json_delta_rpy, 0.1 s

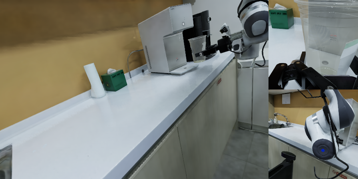R 542 -368 103, 96 23 -17, 23 -97 0, 74. Camera 193 442 254, 74 -59 -31, -67 -70 -26

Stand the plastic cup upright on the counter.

{"arm": {"position": {"x": 0.4, "y": 0.0, "z": 0.1}, "grip": 0.89}}
